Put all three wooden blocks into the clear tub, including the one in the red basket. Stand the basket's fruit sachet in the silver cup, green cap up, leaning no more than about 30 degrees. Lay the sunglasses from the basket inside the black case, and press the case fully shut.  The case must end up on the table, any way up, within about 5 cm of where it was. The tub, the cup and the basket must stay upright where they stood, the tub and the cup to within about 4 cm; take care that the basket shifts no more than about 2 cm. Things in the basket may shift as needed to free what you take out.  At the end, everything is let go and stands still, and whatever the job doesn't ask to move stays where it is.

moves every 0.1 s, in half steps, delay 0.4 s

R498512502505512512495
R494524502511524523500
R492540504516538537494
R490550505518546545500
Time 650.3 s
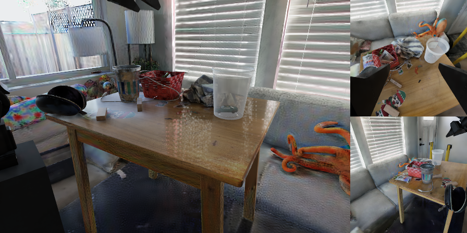C521 R485485395558565550564502423086

R490554505520550549491
R488552505522552549500
R488552505522552549491
R488550507522552549500
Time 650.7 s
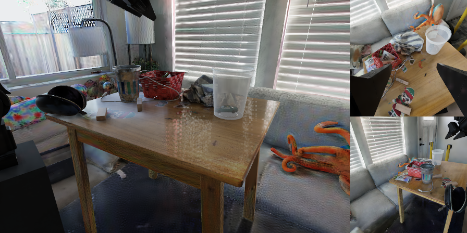C521 R484491395554571544546519413077

R488552509522552549491
R488554507521552551500
R486554507521552551491
R486552507519552551500
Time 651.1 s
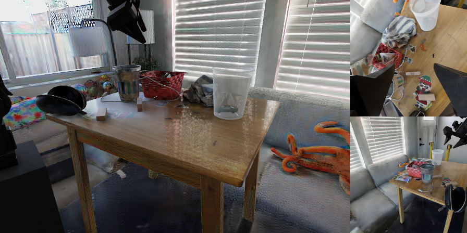C521 R481501396543582537502540408066

R486554507520552549491
R486552507522552549500
R488552507522552549491
R488550509522552549500
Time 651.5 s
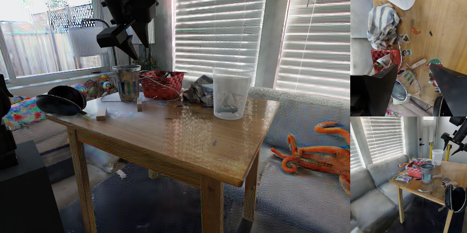C521 R478512398527589536455545423055

R486550509520548547492
R488548507518546545500
R492534506514536533495
R494524504511526525500
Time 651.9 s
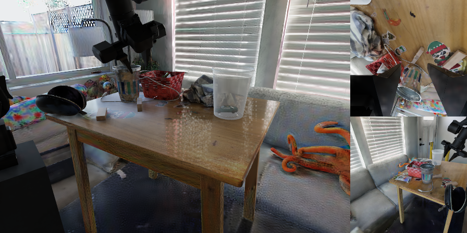C521 R475522399511590542418531452043

R498512502505512512500
R498504502
hold
hold
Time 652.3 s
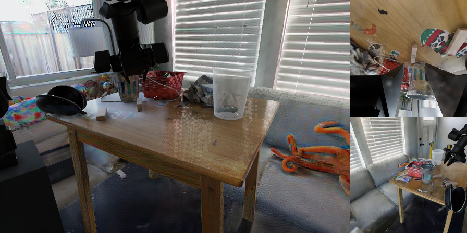C521 R473530400500587550402510482037

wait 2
R501526510
R501552518
R499570522
R499572524498500502500
R499562518
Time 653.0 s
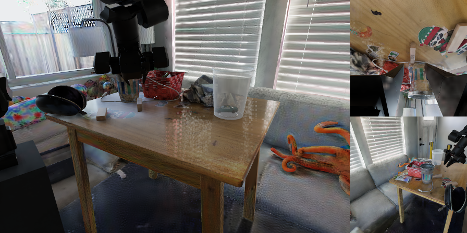C521 R473532401499586551401507486037

R499548514
R499538510
R499534510
R500520504500500502469
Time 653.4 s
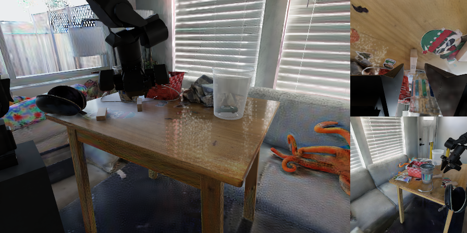C521 R473545405498586551401507485037

R498508500500500502469
R500500500500500500484
R498500500500500500495
R498502500500500500495
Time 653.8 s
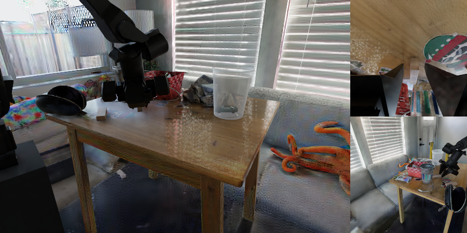C521 R473552407498586550401507485029

R500500500500500500495
hold
hold
hold
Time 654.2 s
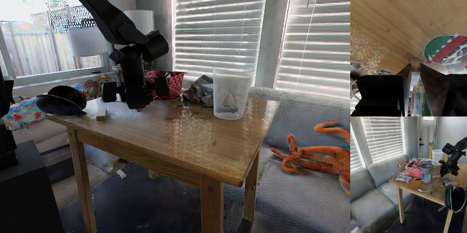C521 R473552407498586551401506485011

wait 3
R504468498
R510436497
R537416490493478486490
R557414481483456471490
R565422479478440461490
R561436479476438461490
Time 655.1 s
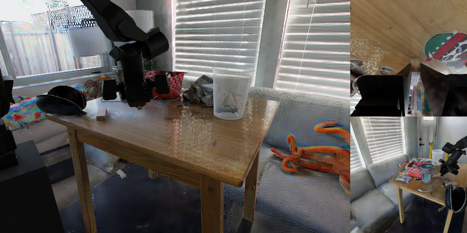C521 R473549407498586550401506486011

R559444481476436461490
R559444481476434459490
R557444481474434459490
R559444481474434459490
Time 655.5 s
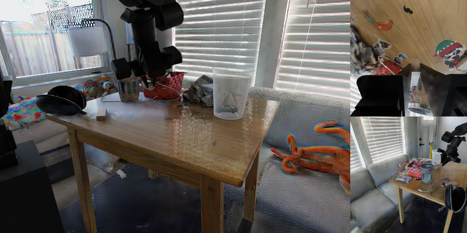C521 R484533404501592540413520455011

R559444481476436459490
R559444481476436459490
R557444481474436459490
R557442483474436459490
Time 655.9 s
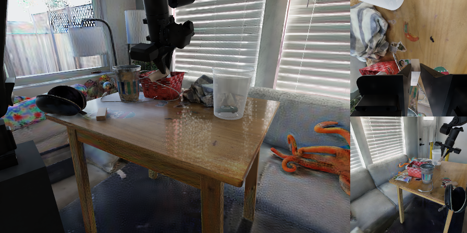C521 R496522400511596527450529418011

R557444483476436461490
R555446483476438463490
R541460488481454471490
R528470493487468477490
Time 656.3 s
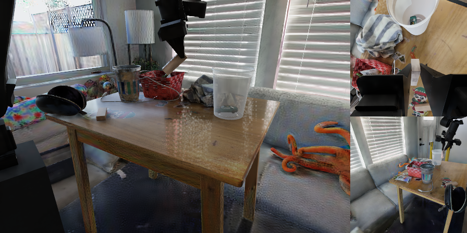C521 R508511396527594520500521402011

R514486497495486490490
R506496498
hold
hold
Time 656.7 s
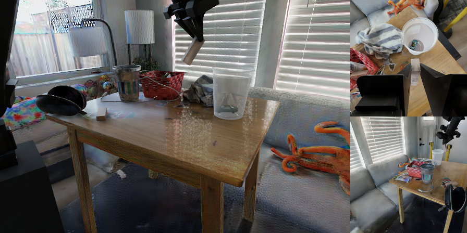C521 R518502392540590519539503408011

hold
hold
R528496505
R555494515500500502490
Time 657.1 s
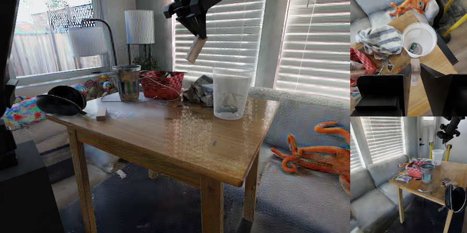C521 R519501392541589520543500410011

R587490520507500486490
R603488525515498471490
R603514525515500471490
R591538523511500479490
R551570515500500498490
R520584505493500514490
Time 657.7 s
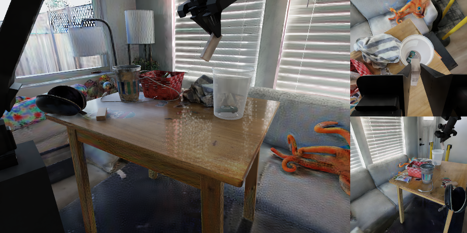C521 R532500395546586522543500410011

R502588502489500521490
R502588500489500521490
R502570500493500514490
R500554502496498510490
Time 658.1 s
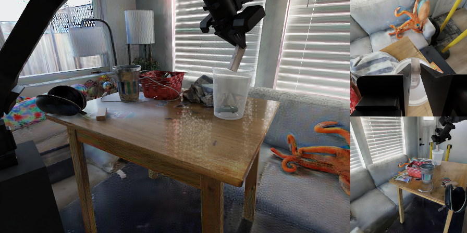C521 R546510398554580526542501409011

R500540500496498508490
R500536500496500510490
R500520500498500506516
R500508502500500502516
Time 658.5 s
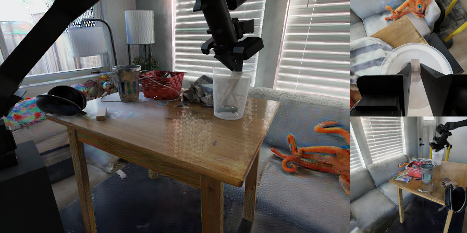C521 R546526399544588521543500410011

R502498500500500500514
hold
hold
hold
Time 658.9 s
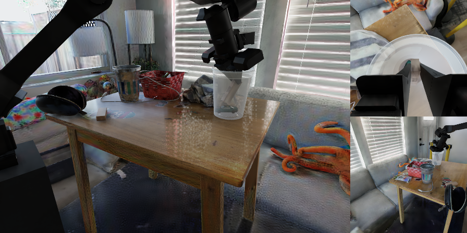C521 R546532398539590519543500410021

hold
hold
hold
hold
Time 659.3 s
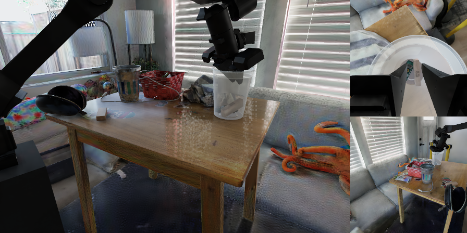C521 R546531398539590519543500410025

hold
R498470500504500492500
R498438498509500482500
R486402497513506483500
R472382497517512487500
R434432489515530517500
R403488483512542545500
R385528478511550559506
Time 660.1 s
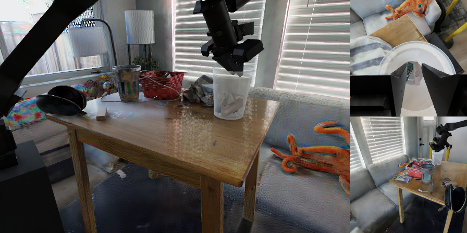C521 R546523398545586522543501410025

R383532480511552555506
R379534482516558545506
R369536481520560541500
R367538479522562539505
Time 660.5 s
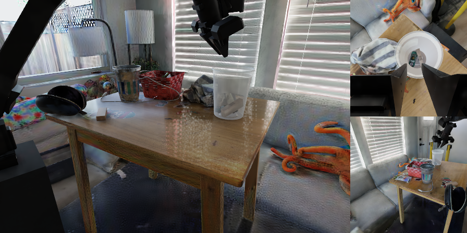C521 R531513396536591520520513403027

R369536479520562539500
R369536479520564539505
R369536481522564539500
R367536481522564539505
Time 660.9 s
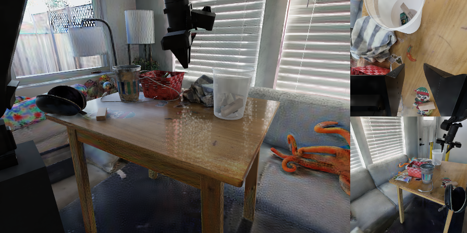C521 R506519393515597520474524406034

R369536481522562539500
R373534482520560537505
R379532482518558537500
R411524488515544527500
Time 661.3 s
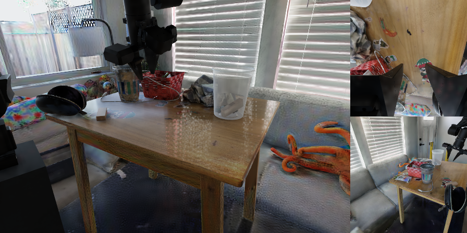C521 R479525389501595531431522432039

R436518491511530519500
R472506497506514506500
R490502498
hold
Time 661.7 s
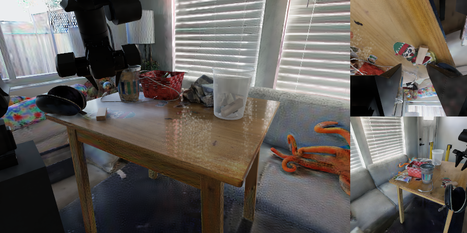C521 R454531385493590544405508469044

hold
hold
hold
R502526508
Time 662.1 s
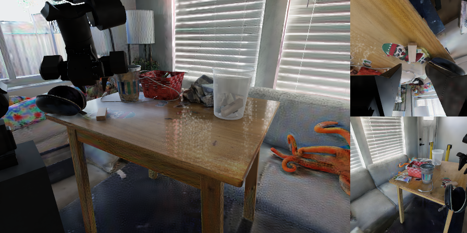C521 R448532385493588548402504478044

R501552514500498502500
R499570516
R499570518
R497558516
R499546510
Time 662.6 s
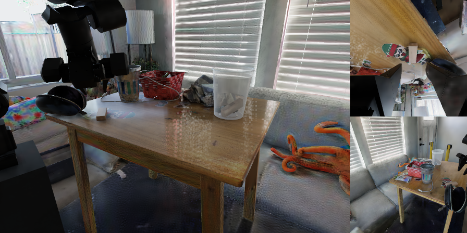C521 R449535386493588548403505478044

R500536508
R500532508
R498518504498500500468
R498508500498500500468
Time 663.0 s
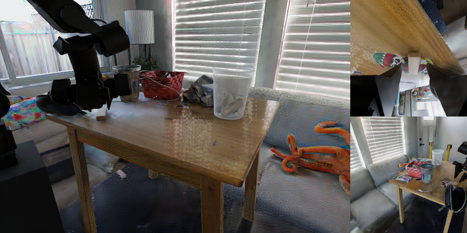C521 R448548389492588548403504477044

R498502500500500502482
R500502498500500502493
R500502498500500502493
R500500500500500500493
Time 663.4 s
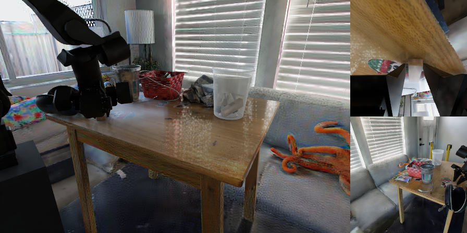C521 R448553390493588547403504477025

R498502498
hold
hold
hold
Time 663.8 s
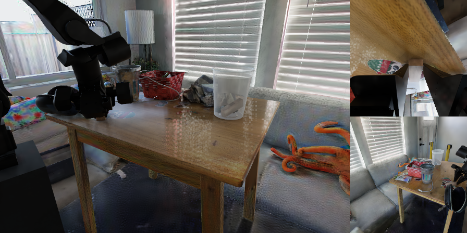C521 R448553390492588548403504477020

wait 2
R508470500
R514440501
R552416503493482488490
R584410504489464475490
R600418505484446463490
R596432505480438459490
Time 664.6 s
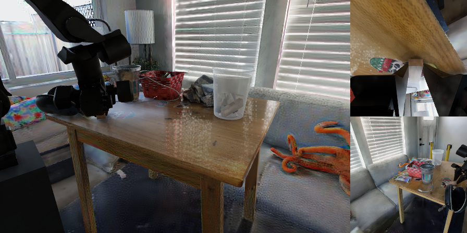C521 R449550390492588547403503477020

R592438505478434457490
R594438505480436459490
R594438505480436459490
R594438505480436457490
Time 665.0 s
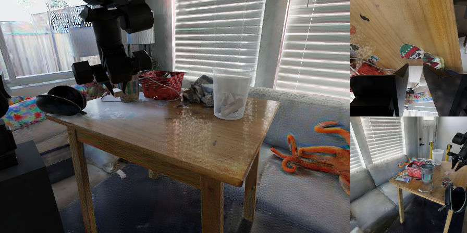C521 R464534390495593537414515451020

R594436505478436457490
R594436505478436457490
R594436503480436459490
R594438505480436459490
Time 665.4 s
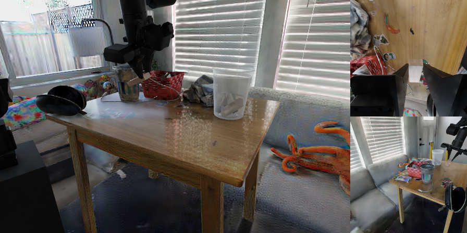C521 R483523391508597524451525416020

R590440505480438459490
R586440506480440459490
R566454503486456469490
R546466502489468477490
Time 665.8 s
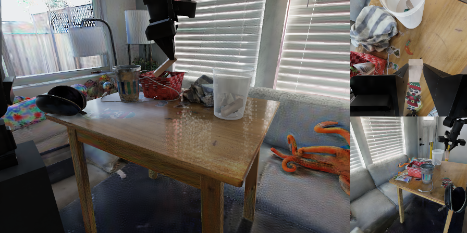C521 R502511392525595518501518402020

R522482503495486490490
R508490504500494496490
R502496502
hold
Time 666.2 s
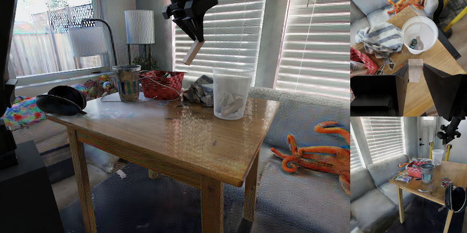C521 R517502392540590519539502408020

R500496500
R500494500
hold
hold
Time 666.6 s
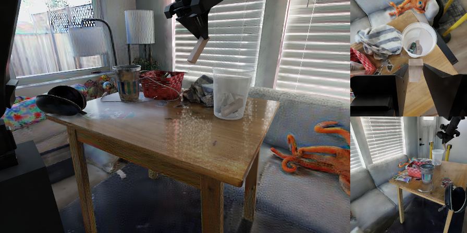C521 R519501392541589520543500410020

hold
hold
hold
hold
hold
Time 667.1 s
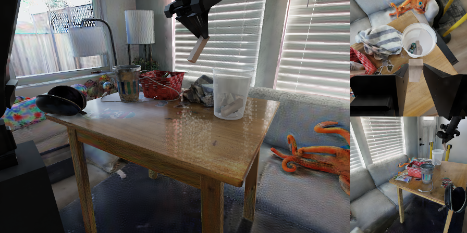C521 R519501392541589520543500410020

R528498507
R553496515
R587492522507500484490
R605490527513500471490
R605508527513500471490
R597526523511500479490
R557560515502500496490
R524582507496500510490
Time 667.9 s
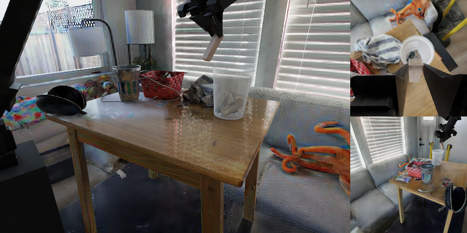C521 R532500396547585523543500410020

R504592502491500516490
R502590500491500518490
R500570500493500516490
R500556500493500514490
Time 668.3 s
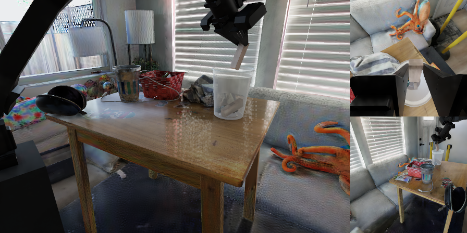C521 R547508399555579527543501410020

R500540500496500510490
R500536500496500510490
R500520500498500506517
R500508500498500502517
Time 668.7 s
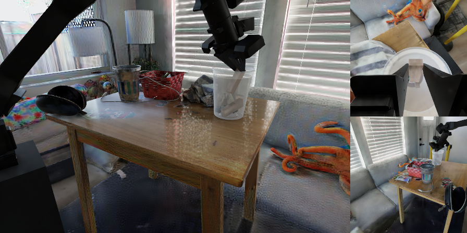C521 R547524399546586522544500410020

R500500500500500500513
hold
hold
hold
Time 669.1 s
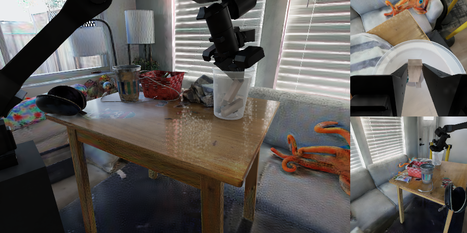C521 R547530399541589520544500410031

hold
hold
hold
hold
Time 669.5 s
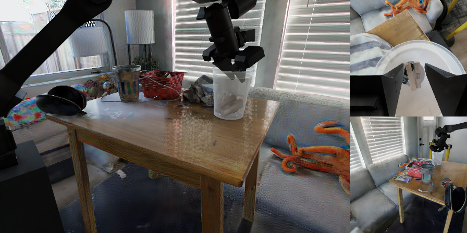C521 R547530399541589520544500410037

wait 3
R500470500504500492500
R502440498509500482500
R490408505507490478500
R479394515503480480500
R456432532491456490500
R440478547480438495500
R431512553476430499500
R431516555478428499500
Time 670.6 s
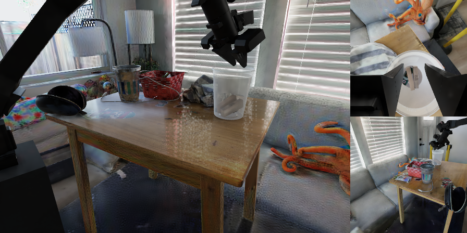C521 R546517400550583525547499412037

R433518553480428497500
R431516553480428497500
R431520553482426493500
R431520553486426491500
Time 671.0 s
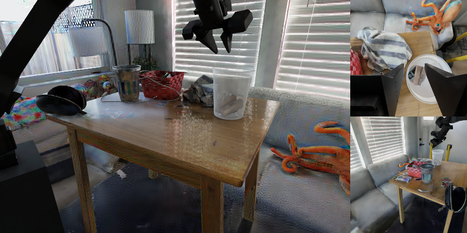C521 R535512409540585535579488440037

R433518553491426488500
R433518553491426488500
R433518553493426484500
R433518551495428480500
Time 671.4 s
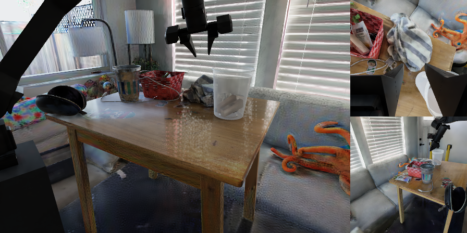C521 R522514420522589541597481488037

R433520551495430478500
R433516553495428478500
R437514549495432478505
R442514545497436478505
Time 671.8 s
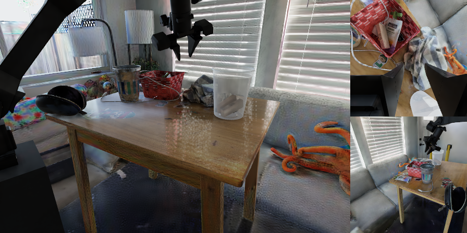C521 R509518431508589544588473539037

R456512534501454482500
R469510522501468486500
R487504511500484492500
R496500504500494496500
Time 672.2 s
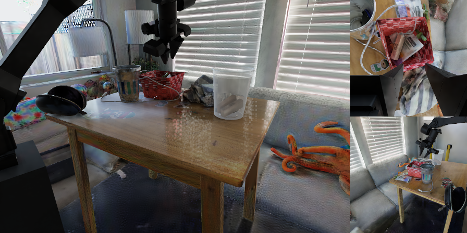C521 R496521441500590544554463575040

hold
hold
hold
hold
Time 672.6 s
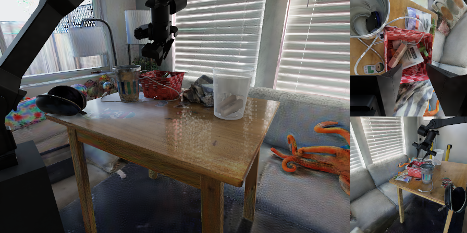C521 R490522446498590544535459584042

R488524503492502510500
R478544503485504517500
R472554507485502519500
R474554509489502515500
R483544511494502510500
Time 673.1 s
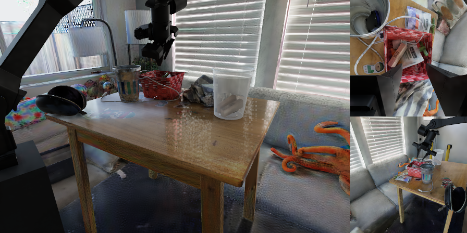C521 R491522446498590544536460584042

R490538509494500506500
R493532512496500504500
R493528512496500502500
R493528512
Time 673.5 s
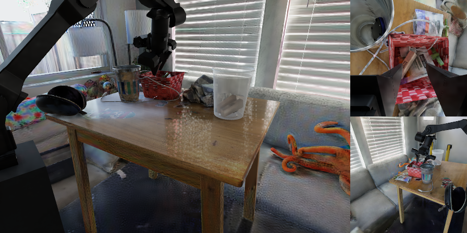C521 R486533447488593535541472587042

R495526512498500502500
R498516506500500502465
R500506502500500500465
R500500500500500500479
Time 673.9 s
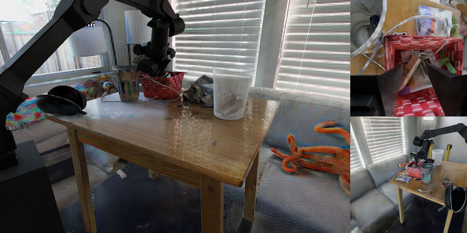C521 R484539448486594532542476588042

R498500502500500500494
R500500502500500500495
R500502500500500500495
hold
